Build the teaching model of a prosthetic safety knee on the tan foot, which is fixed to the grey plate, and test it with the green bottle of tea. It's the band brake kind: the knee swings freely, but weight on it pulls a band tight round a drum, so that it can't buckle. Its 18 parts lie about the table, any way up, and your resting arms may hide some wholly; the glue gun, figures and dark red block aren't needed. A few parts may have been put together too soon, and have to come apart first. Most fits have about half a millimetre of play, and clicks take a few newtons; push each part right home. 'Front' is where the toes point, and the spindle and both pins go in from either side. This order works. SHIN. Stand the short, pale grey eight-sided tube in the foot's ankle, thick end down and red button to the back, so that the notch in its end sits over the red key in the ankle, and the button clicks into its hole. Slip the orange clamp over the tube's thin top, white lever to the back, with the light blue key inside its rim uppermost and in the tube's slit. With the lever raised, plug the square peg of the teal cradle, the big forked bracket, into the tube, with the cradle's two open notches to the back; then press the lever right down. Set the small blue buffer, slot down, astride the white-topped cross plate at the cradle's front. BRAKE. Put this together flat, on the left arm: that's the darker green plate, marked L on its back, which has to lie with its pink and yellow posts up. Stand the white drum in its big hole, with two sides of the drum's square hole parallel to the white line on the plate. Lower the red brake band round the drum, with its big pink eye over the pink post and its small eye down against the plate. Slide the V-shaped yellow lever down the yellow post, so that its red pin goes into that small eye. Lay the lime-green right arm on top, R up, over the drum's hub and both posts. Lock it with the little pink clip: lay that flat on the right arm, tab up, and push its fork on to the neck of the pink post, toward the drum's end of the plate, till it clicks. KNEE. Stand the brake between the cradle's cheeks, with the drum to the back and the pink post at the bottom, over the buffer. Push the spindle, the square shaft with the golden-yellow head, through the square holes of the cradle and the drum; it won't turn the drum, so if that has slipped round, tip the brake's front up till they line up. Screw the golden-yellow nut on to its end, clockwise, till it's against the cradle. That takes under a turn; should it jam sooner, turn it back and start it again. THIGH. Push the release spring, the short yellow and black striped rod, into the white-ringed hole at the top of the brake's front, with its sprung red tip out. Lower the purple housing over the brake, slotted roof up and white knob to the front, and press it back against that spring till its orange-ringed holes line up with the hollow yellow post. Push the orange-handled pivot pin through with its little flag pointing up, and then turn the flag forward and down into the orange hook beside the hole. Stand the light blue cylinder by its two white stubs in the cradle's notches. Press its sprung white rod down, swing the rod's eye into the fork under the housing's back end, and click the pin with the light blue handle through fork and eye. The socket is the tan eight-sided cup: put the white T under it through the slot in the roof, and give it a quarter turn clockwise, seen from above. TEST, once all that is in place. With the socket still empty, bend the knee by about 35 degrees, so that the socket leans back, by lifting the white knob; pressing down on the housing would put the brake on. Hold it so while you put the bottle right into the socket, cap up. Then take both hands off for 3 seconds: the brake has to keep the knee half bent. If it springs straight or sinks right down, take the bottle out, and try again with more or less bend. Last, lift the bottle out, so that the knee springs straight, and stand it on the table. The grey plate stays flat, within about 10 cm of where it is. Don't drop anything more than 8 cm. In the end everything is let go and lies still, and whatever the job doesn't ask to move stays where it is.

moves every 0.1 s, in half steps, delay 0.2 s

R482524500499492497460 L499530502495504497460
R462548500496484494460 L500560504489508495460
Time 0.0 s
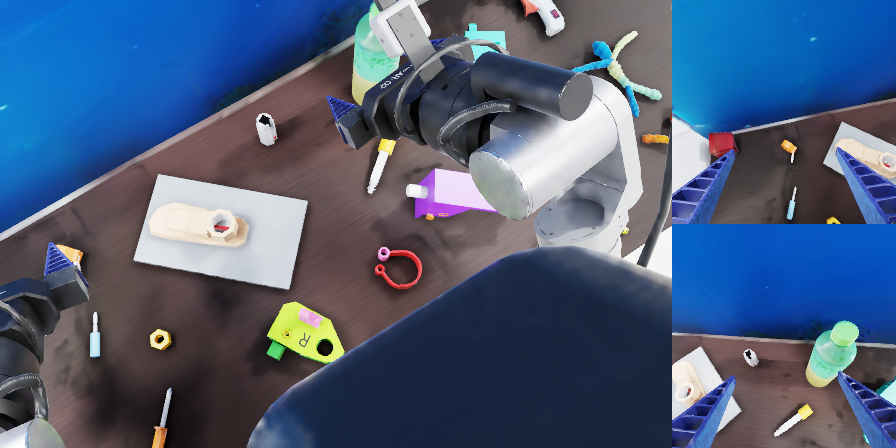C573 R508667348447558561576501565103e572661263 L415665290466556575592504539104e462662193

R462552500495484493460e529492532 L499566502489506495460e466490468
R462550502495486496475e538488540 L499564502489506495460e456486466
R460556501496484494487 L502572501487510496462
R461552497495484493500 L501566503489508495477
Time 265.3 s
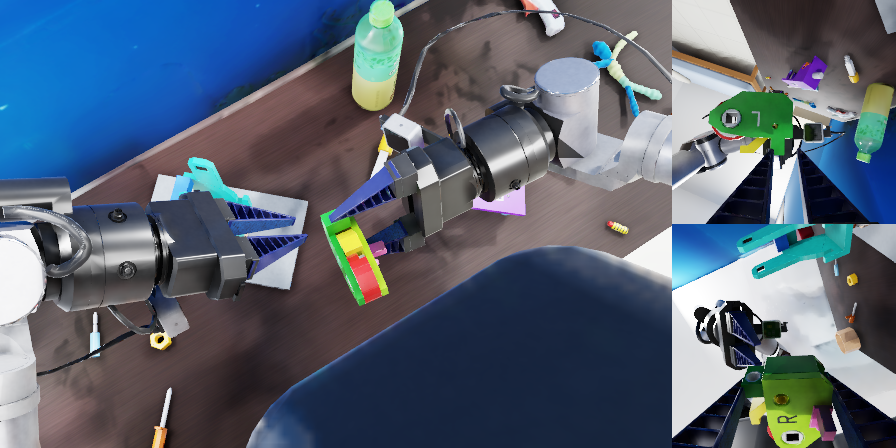C573 R501668298409504459517595472076e606632296 L493661298581553523454535581025e437646219

L512500503501504498500
L513500502503504499500e493492505
L514500502503504499500e491490505
L510502503502504501500
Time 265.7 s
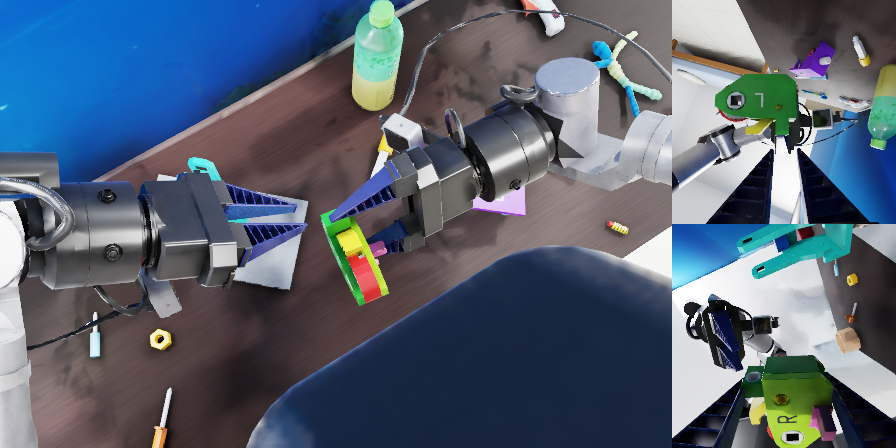C573 R501668298409504459517595472076e606632296 L494657300584550520460533585025e437643223

L505502503
hold
hold
hold
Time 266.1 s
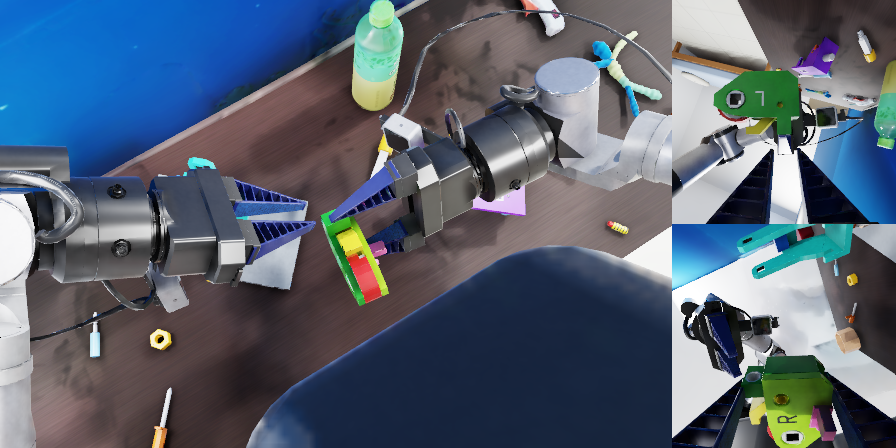C573 R501668298409504459517595472076e606632296 L496657300585550519462532587025e436642224

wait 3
L513508502
L523514502501502498500
L524518500
L511512501
L509510500
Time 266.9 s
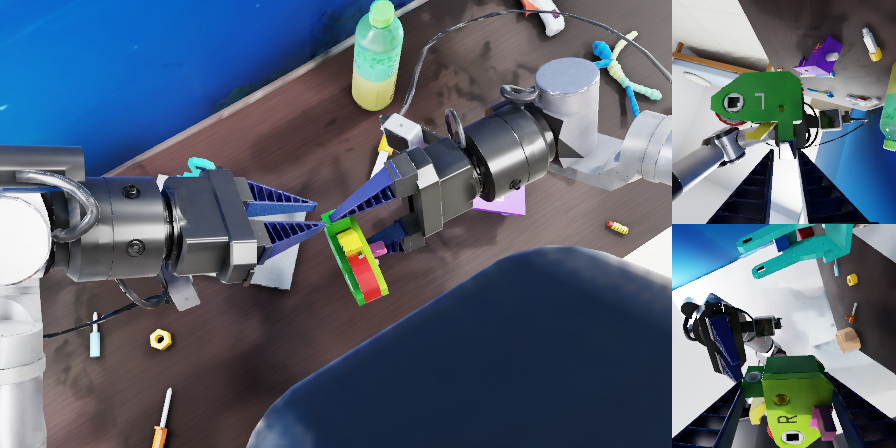C573 R501668298409504459517595473076e606632296 L499658300585549518463532587025e437643224

L510510503
L513510502
L510508503
L511510501
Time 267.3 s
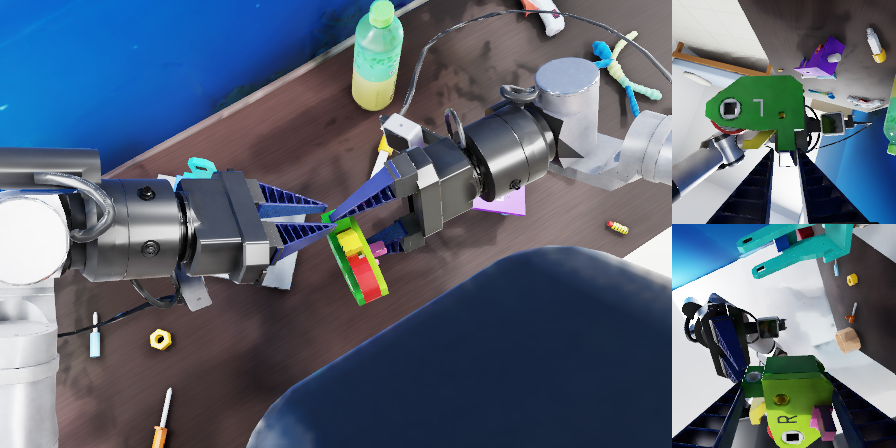C573 R501668298409504459517595472076e606632296 L501660301585549518463532587025e439644224

L511510501
L508508502
L504504502500500500474
L500504500500500500474
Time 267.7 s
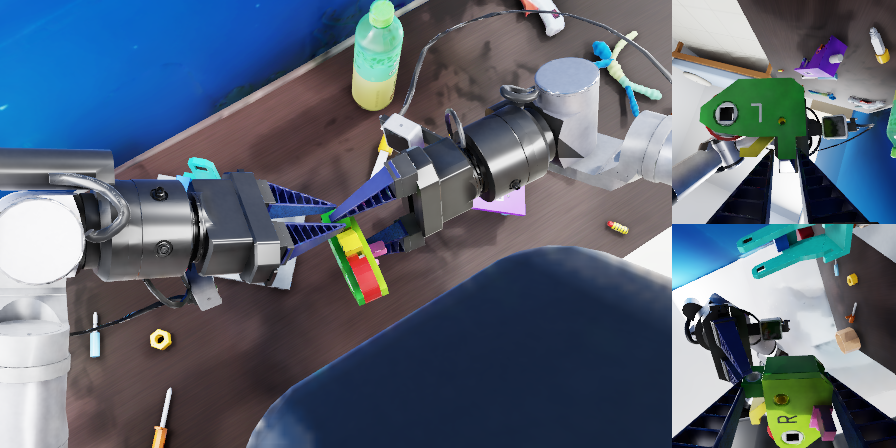C573 R501668298409504459517595472076e606632296 L503661301585549518463532587025e440645225

L499502497500500500484e492494498
L499502497500500500484e492494498
L499502497500502500484
hold
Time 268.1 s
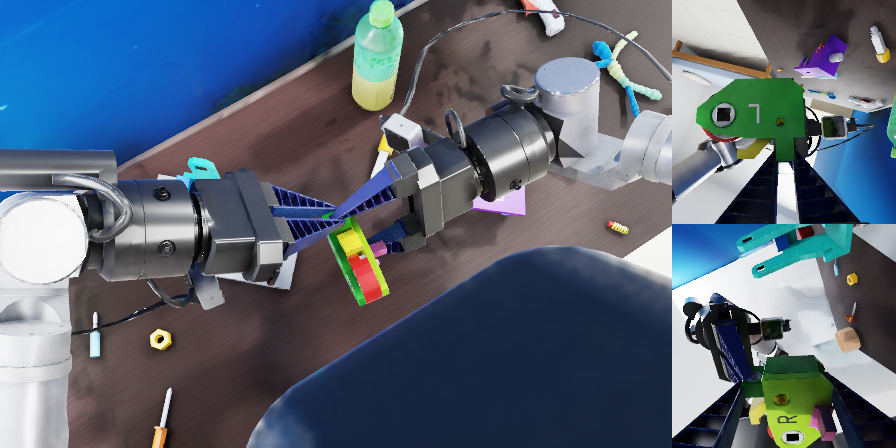C573 R501668298409504458517595473076e606632296 L504661301585549518463532587016e440644224

hold
hold
hold
R501502498500500500518
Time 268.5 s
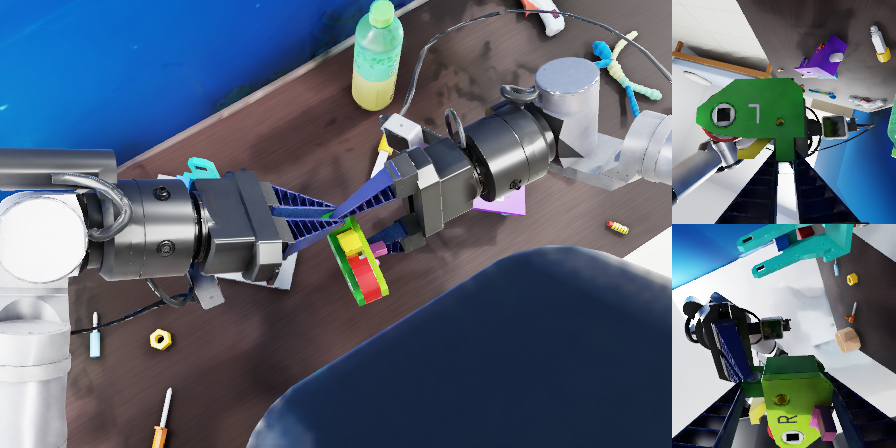C573 R501668298409504458517595473076e606632296 L504661301586549518463532587016e439644225

R501502498500500500518
R501502498500500500516
R501504498 L500496504
R501504498 L500498504
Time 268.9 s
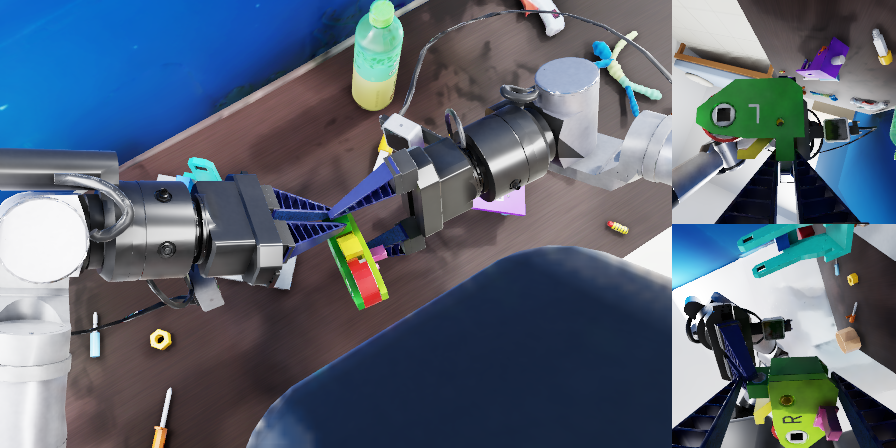C573 R501668298409504458517595472090e606632296 L504662301585549517464532588016e439644224

R501502498 L500498504
hold
hold
hold
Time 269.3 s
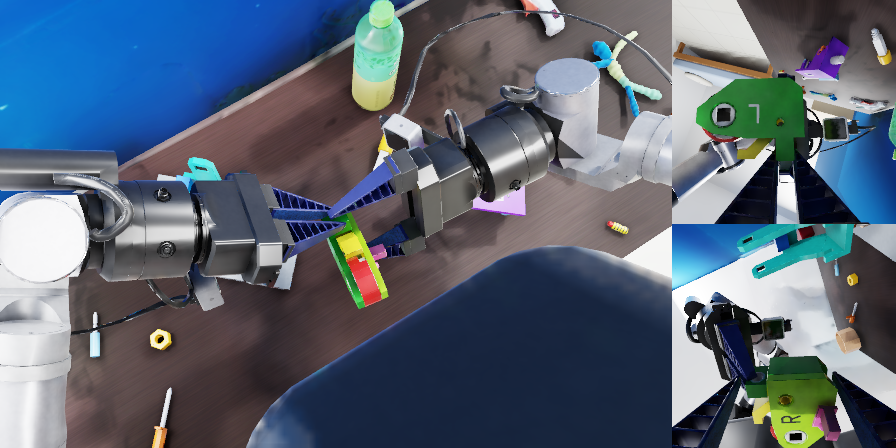C573 R501668298409504459517595472092e606632296 L504662301586549517464532587016e439644224

hold
R523500509
R546498520
R556498531
R556498531
R542506523512490499460 L476488508504484506490
R529512514521476499460e468502525 L454476518509470513490
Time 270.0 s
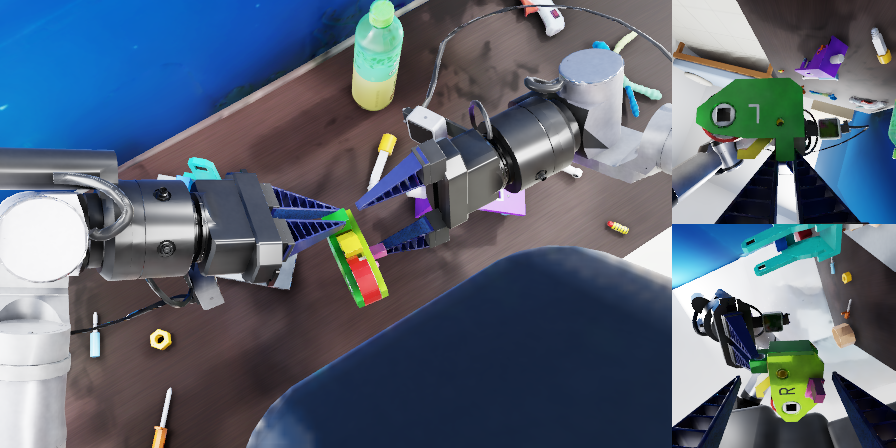C573 R508668300409504458517595473092e608630295 L504662301586549517464532587016e439644225

R519512511525470499460e455504534 L442472519514466518490
R515512514524472500476 L446470516515468516490
R517512515526472501489 L443470517515466516490
R519516511524472500500 L443472517512466517490
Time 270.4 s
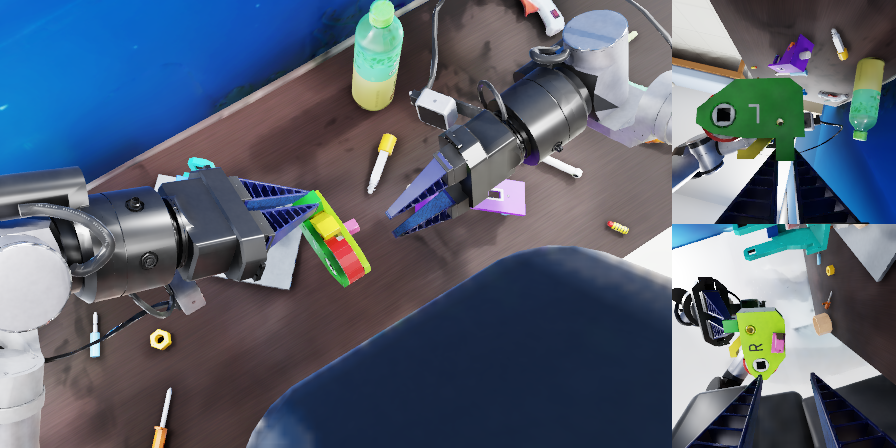C573 R517671303418512444521597490045e603629300 L495657305575554537444523580016e435644217

R519514511525470499500 L446470516513466515490
R519514511525470499500 L443470517513466515490
R516512512524472500500 L437476516510468511490
R515514510522474500500 L432478516507468508490
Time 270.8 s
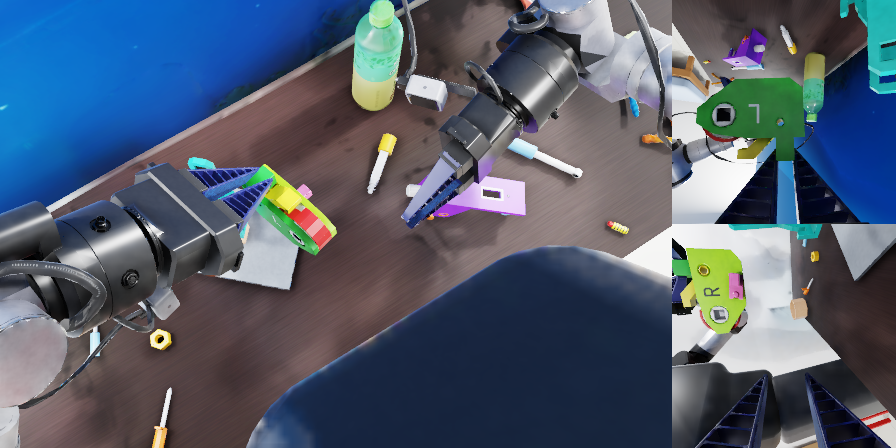C573 R521674305430522432522597509039e595628307 L484652309559557556426511566016e431644211

R510508507515482501500 L450488512504476506490
R505508509513482500500 L451490510505478504490
R504512511518480500500e465476521 L437490512503472504490
R499506511515482501500e470474521 L438490513501474503490
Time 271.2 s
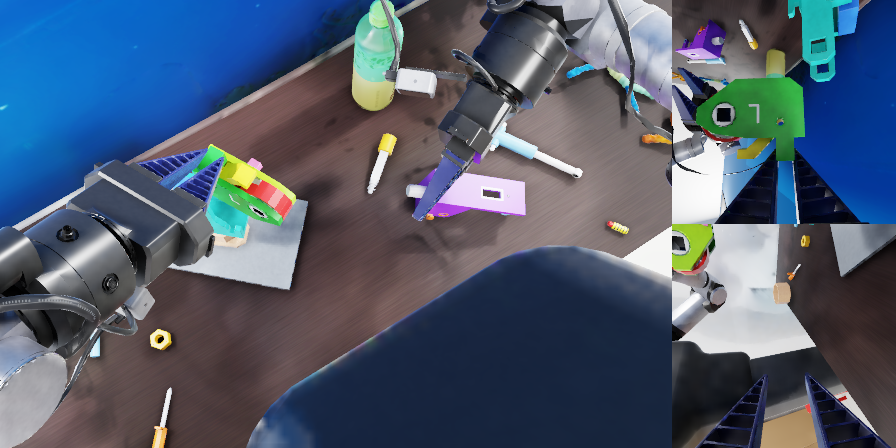C573 R524677307444534425518594529039e587625311 L471648313541557571412503548016e430644207

R504512515517480497500 L441490512501476503490
R499514517521476499500 L431492514503472504490
R493508514515482501500 L444494511503476504490
R497510516518480500500 L459516507502482501490
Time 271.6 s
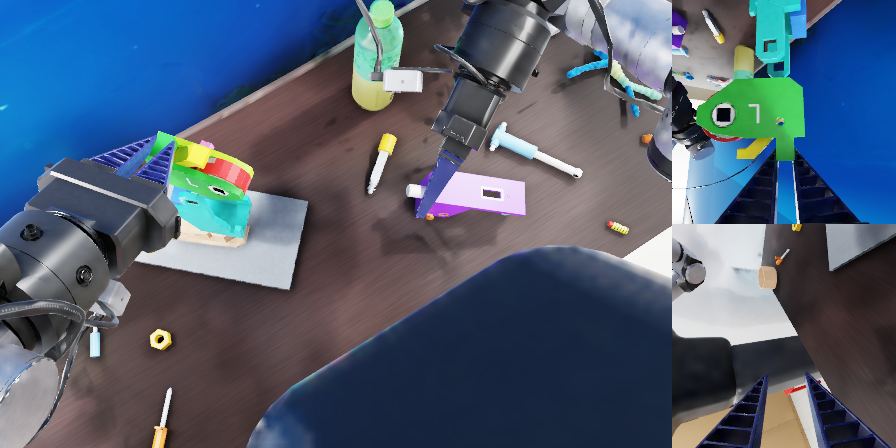C573 R525680309455544422513589543039e580621315 L458645316525557578405501530016e430645205

R498516519522472500500 L466532506502486501490
R492514521524470500500 L477526502500490500490
R494516522525470499500 L494510499
R496516522527470500500e468470511
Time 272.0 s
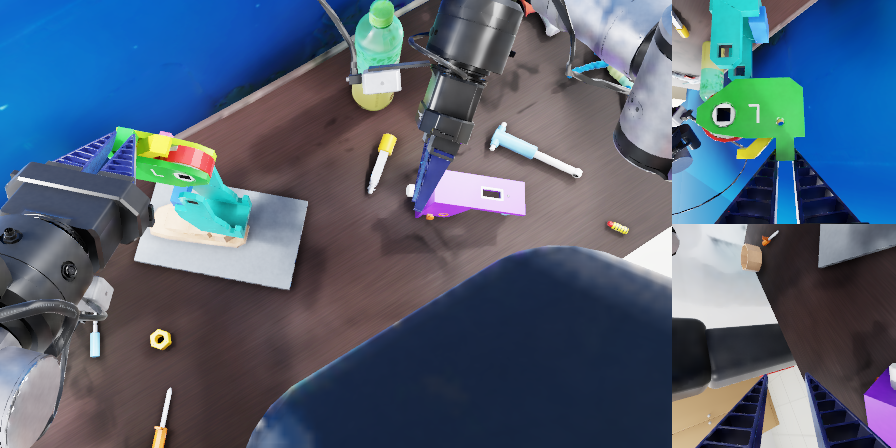C573 R525683312469556423503582557039e572618317 L450648317514555582402500518016e432647203

R491516523526470501500e473470509
R498518523526470497500
R496518522525470499500
R492516521526468501500
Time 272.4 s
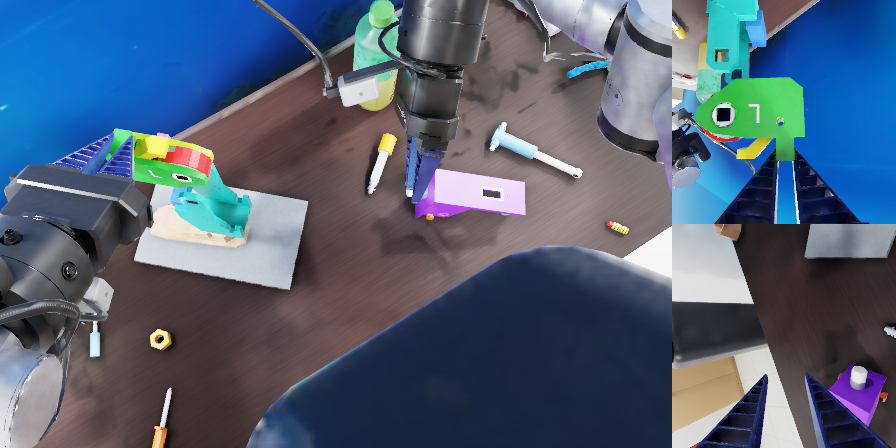C573 R524686316483568428491571569039e566614319 L449649317514555582401500517016e432647203

R494516522527470500500
R494514522524470500500
R496516522524470500500
R494516522527468500500
